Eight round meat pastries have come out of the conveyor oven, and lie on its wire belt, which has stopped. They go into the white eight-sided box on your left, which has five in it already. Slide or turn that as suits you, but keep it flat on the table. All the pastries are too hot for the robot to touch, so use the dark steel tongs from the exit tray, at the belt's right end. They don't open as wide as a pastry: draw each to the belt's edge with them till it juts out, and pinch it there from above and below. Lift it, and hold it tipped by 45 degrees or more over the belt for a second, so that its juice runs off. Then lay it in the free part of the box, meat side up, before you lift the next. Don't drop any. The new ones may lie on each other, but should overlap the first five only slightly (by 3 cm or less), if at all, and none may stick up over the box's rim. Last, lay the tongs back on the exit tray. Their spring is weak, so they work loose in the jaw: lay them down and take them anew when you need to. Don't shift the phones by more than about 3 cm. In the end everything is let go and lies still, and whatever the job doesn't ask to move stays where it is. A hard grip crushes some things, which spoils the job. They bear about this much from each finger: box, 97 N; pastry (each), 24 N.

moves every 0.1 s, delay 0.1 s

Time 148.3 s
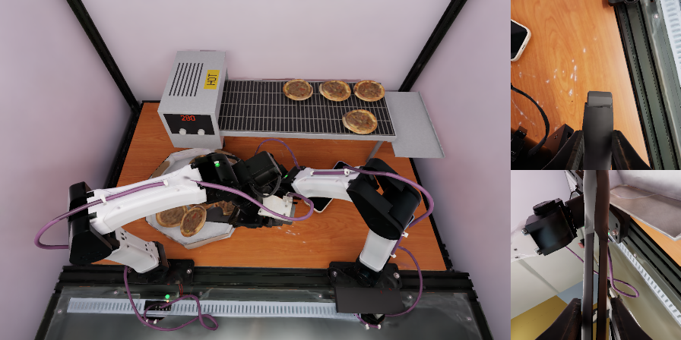C559 R477680311424535445548587489017 L505667309544589488478498403017

R498505500 L502505501501499499505
R499511500501500501508 L503511500
R500516499 L503516500
R501520498500499502514 L505519499
R502523497500499502511 L506521499
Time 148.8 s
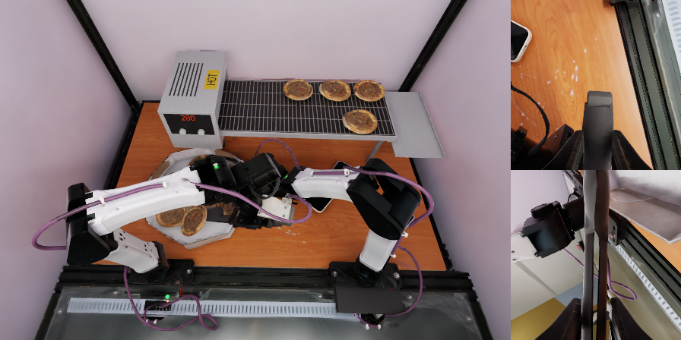C559 R477681312424537446549587490018 L505668309545589489477500403017

R505524496499499501520 L506521499
R508526495498499500512 L507519499498498501500
R514521493497498499508 L513514498498497501500
R519515491497498499500 L518510498498497502500
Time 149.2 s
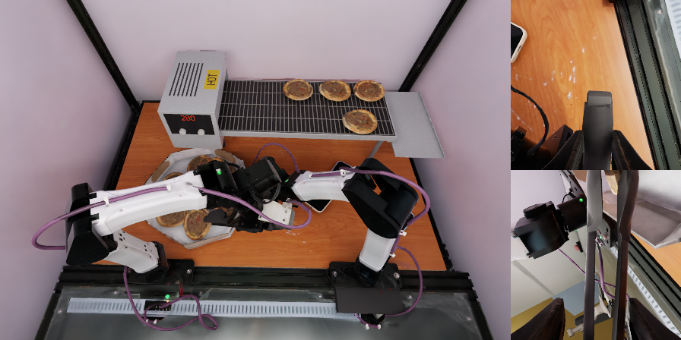C559 R478684311424536447548588492039 L505671308545589489476500403017

R524510490496498499500 L524506497498497501500
R529505489495499499500 L527501497498497501500
R524500491496499500500 L522497499498496499500
R521494491496499501500 L520495498498496499500
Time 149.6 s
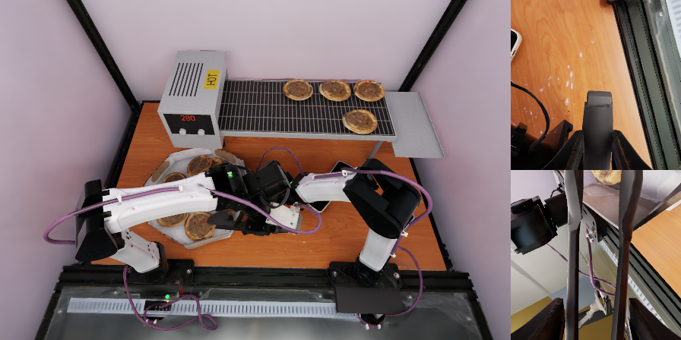C559 R483687310425538446549587492039 L510673307543590489476500403017

R519496490495499499500 L516495498497496500500
R521499489494499498500 L516497498497496501500
R518501490493499497500 L514499498497496502500
R515496492494499499495 L514496498497496501500
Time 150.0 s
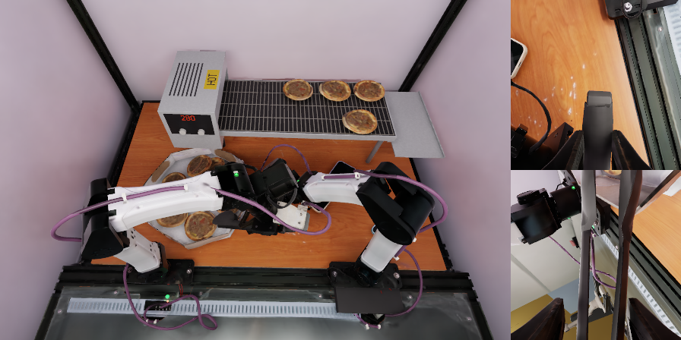C559 R486684309424537447548588494039 L514670306544589489477500403017

R513492494495500499495 L515492498497497501500
R511493496495500500490 L513493499497497500500
R508495496496500500490 L510496499497497500500
R506501496495499500493 L507501499497497500500
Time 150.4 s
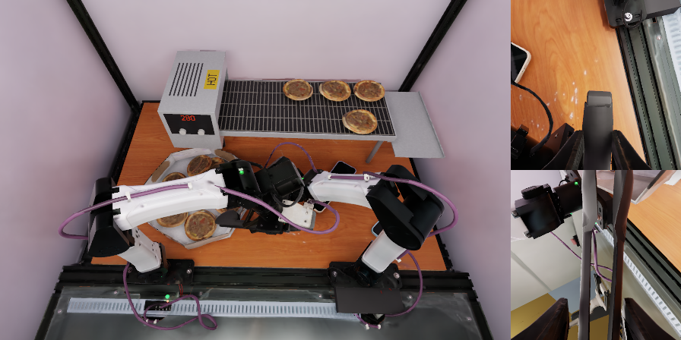C559 R489681309424537447547588494031 L516668306545589489477500403017

R505503495495499499500 L506503498497497501500
R505503496495499499500 L506503498497498501500
R505503496494499499500 L506503499498498501500
R504503497495500499500 L505503499
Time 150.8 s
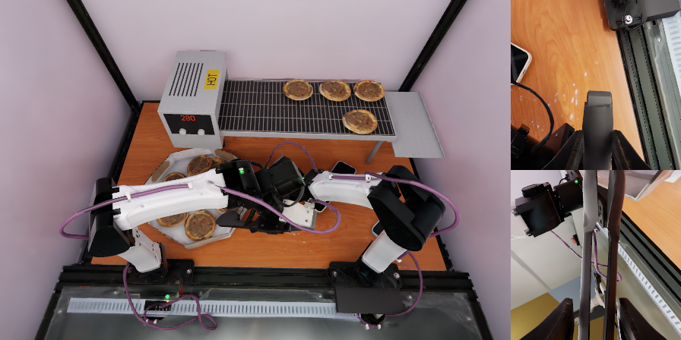C559 R489681308424537447548588493027 L517667306545589489478499402017

R503503497496500500500 L503503499
R502504498497500499500 L501501499
R502504498
R501503499
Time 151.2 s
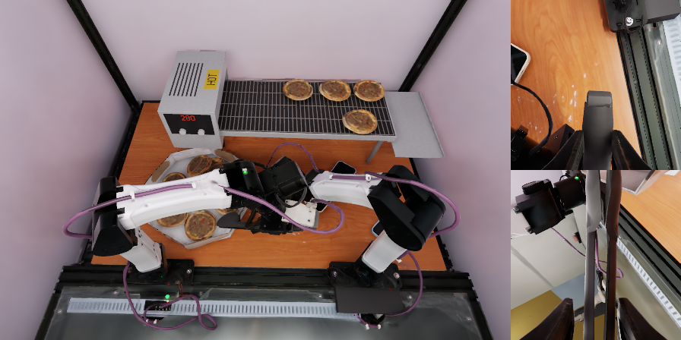C559 R490681308424536445547588492027 L518668306544589489480498402017

R500504499
R500503499
R500503500
hold
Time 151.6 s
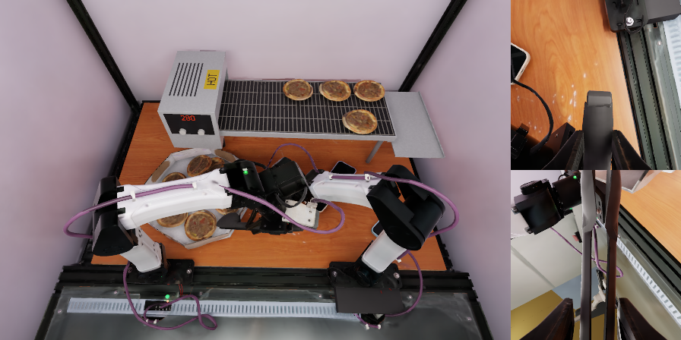C559 R490681307424536445548587490027 L518668306544589489480498402017

hold
hold
hold
hold
R499500500501500501481 L500500500500500499490
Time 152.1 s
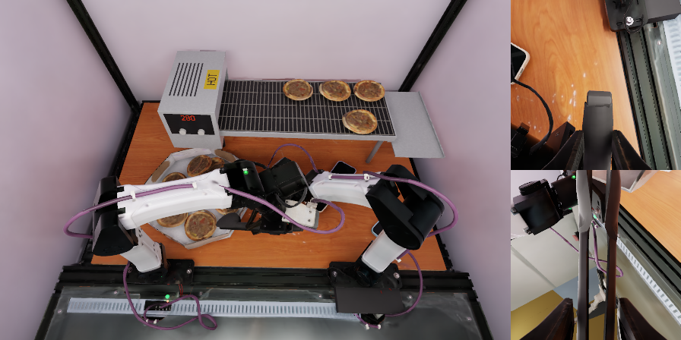C559 R490682307425535445548587490027 L518668306544589489480497402017

R499500500501500501481
R500500500501500500488
R501503501501501498494
R501503501500501498494
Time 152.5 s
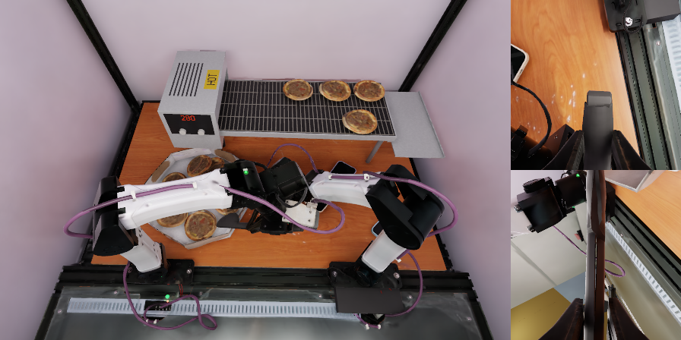C559 R490681307424534444547588490014 L518668305544589488480497402017

R501502501500501498494
R501503501 L496497500500500501514
R501502501 L492493500500500501507
R501501500 L486480498501500501526
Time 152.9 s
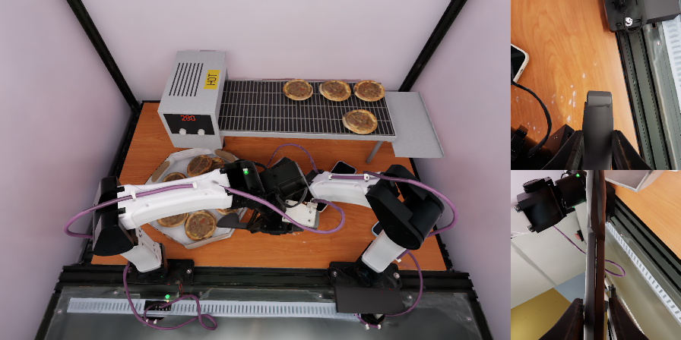C559 R490681307424534444547588490014 L518668305544589488480497402022

R501498500 L479466497502499500517
R501497499 L478463496502499500513
R501493501 L476456494504499498507
R502489502 L473457492505498499506
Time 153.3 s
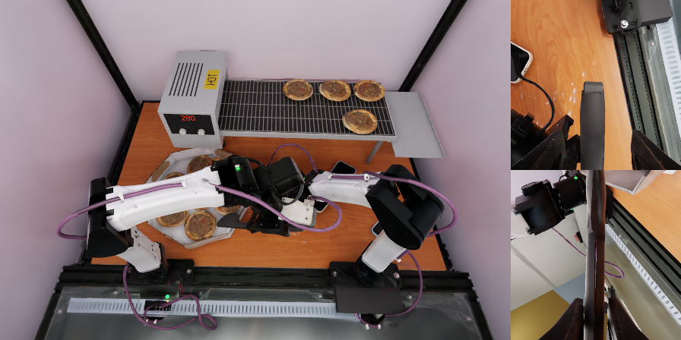C559 R490682308424535445548587490014 L516661305546588489480498402045

R501486503 L473463491505498500500
R500476516501504502490 L471472493506497502500
R498465528504507505490 L470482495506497504500
R497462531505507506490 L472490498505496505500
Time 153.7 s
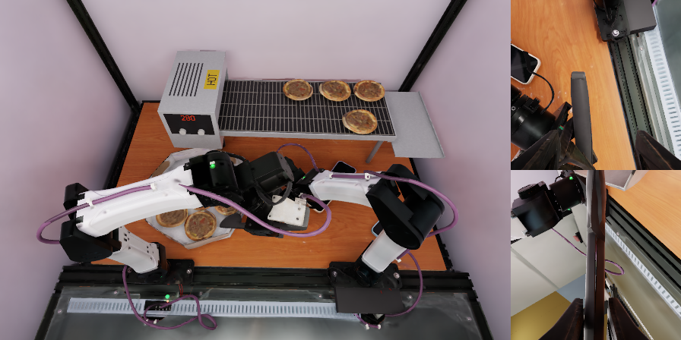C559 R491681309424536446550585486014 L511651301550586491478503402049

R497458534505508507490 L472496499505496506500
R497458533504508506490 L471500500505496507500
R499458535503509506490 L470503500505496508500
R501455537503510506490 L468508499505496509500
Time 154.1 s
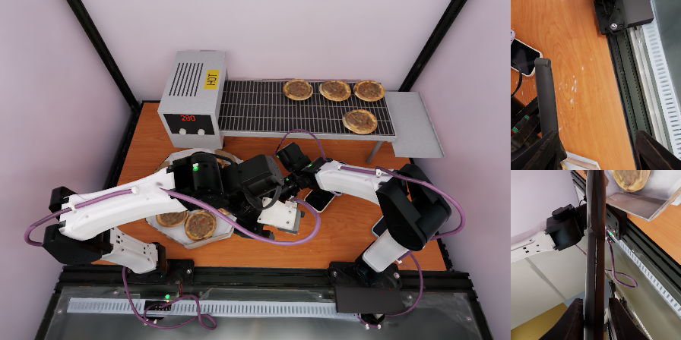C559 R491673320418534455545588485014 L506648299550587494478506403049

R502453537503510506490 L466511500505496510500
R504453536503509506490 L466512500505496510500
R505453536503509505490 L466511501506496509500
R506454536503509505490 L466511501506496509500
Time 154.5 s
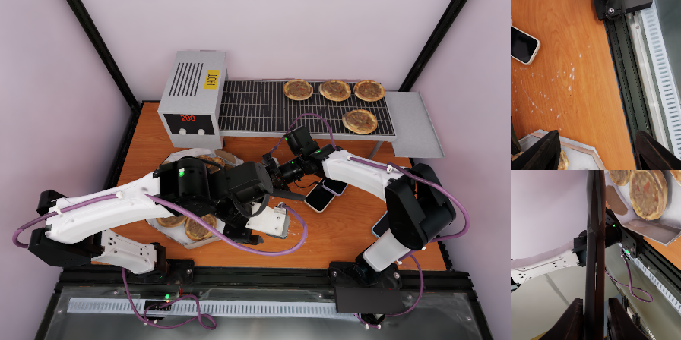C559 R492665332412532465540590481014 L499649298547588497478508403049

R507455534503509505490 L466511501506496510500
R508457534502509504490 L466511502506496510500
R509458535501510504490 L465512503506496510500
R509459536501510503490 L464514504506496510500
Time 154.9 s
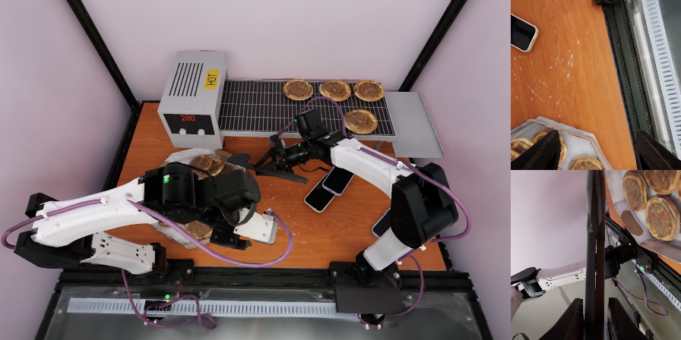C559 R494655344408530476536591479014 L493650296544590501478511403049

R510462538501510503490 L463513504507496510500
R511465539500511502490 L464513504507496510500
R511470540499511501490 L465513504507496510500
R513475541497512500490 L464514506507496510500
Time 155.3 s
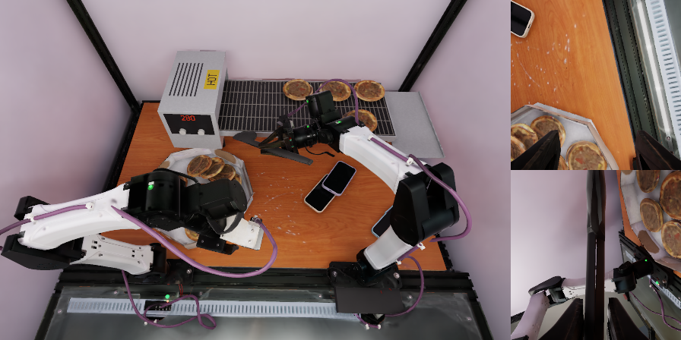C559 R498645356405528487530592476014 L485651296541591504478514404049

R513476543496513499490 L463514506508496510500
R514477543496513499490 L463514507508496510500
R515479544495514499490 L462514507508496510500
R517481545495515498490 L462514509509496511500
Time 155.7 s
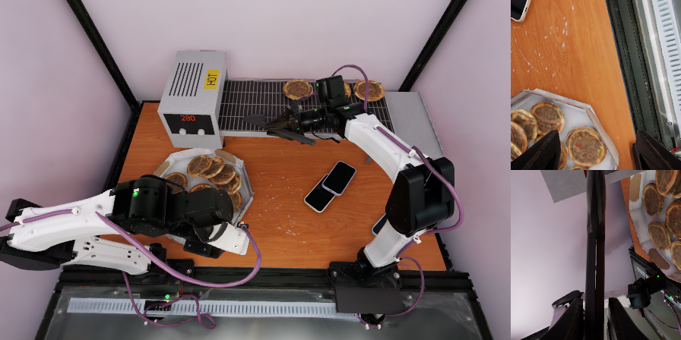C559 R502641367404528497528591470014 L479653295538592507477517404049

R517482544494515498490 L463515509509496511500
R518484545493515498490 L463515509509496511500
R519485545493516498490 L464515510509496511500
R520487544492516499490 L464514511509496511500
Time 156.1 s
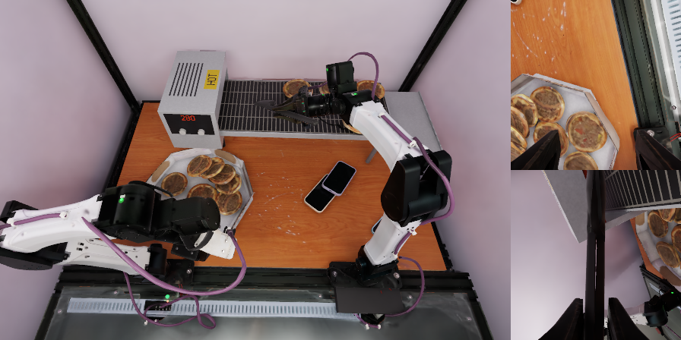C559 R508637380405529508524589460014 L471656295535593512477521405049

R521489544492517499490 L466514511509496510500
R522489545491517499490 L468514511509496510500
R522489545491517499490 L470513511509497510500
R523489545491517500490 L474510511508497509500
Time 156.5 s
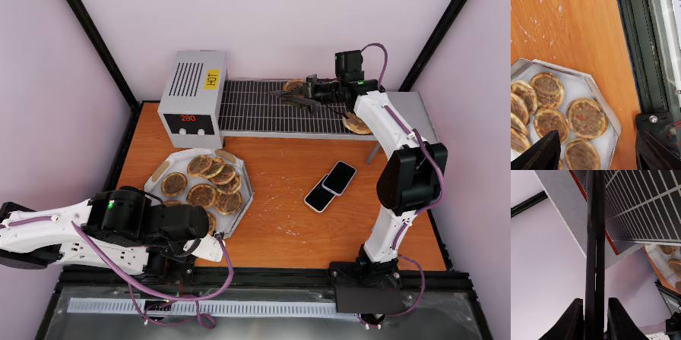C559 R515636395408532522517583448014 L463659296532593517476525406049

R524491544491518500490 L478509510507497508500
R524492543491518500490 L481508509506497508500
R524492544491518501490 L484507509506497508500
R523492543492518502490 L486506509505497507500
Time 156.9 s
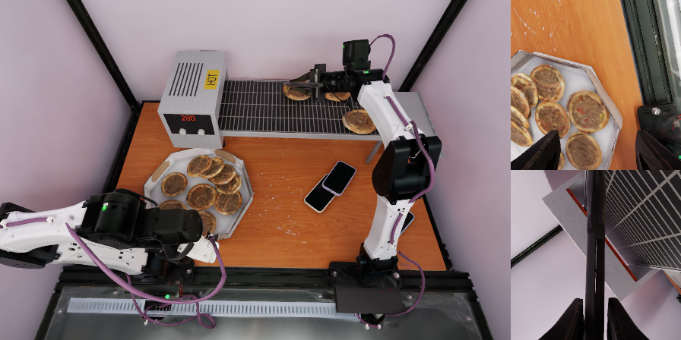C559 R522636409412535533507578437014 L460660297531593519475527407049

R521492539493516502490 L487505509505497507500
R518492531494514502490 L487505508505497507500
R515491526497511501490 L487505508505497507500
R512490521498510501490 L489505507504497506500
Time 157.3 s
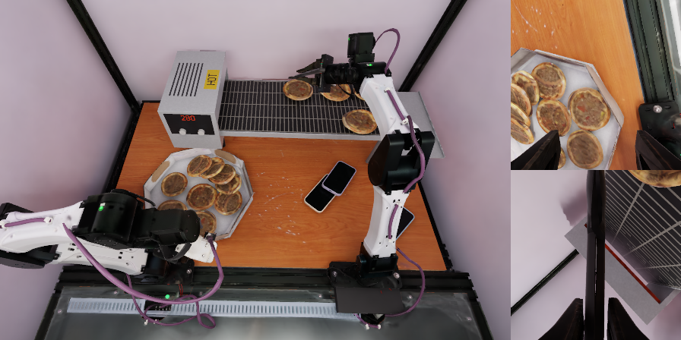C559 R528637420417537542497572430014 L459660297530593521476529407049

R510489519500508501490 L492504505503498505500
R509489517500507501490 L496502503501499503500
R509489515501506500490
R509489513501506500490
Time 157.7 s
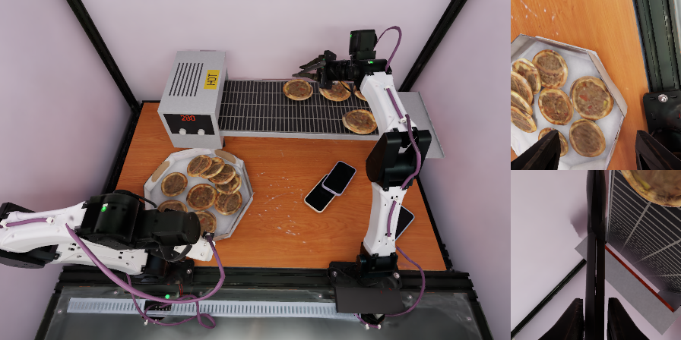C559 R531637425419537546491569428014 L456661299525594524476530408049

R508489512502505500490
R508489512502505500490
R507489512502505500490
R506489509503504500490
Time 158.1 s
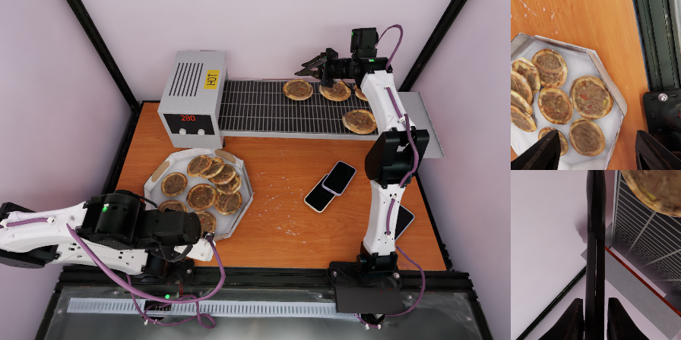C559 R532637427421538548488568427014 L456661299525594524476530408050

R504489506503503500490
R503488505503502500490
R503488505504502499490
R503488504504502499490
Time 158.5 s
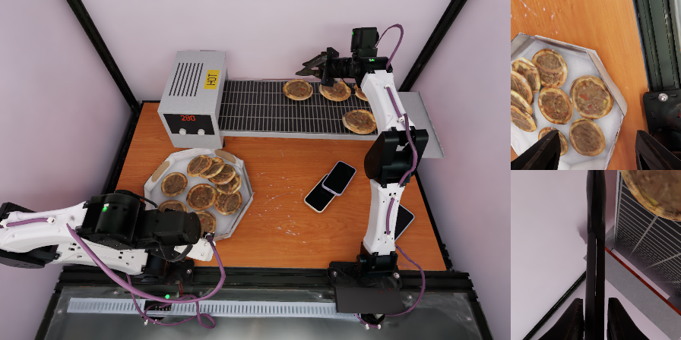C559 R533637428421538549487567427014 L456661299525594524476530408050

R502490503504502499490
R502493502
R501494501
R500494501
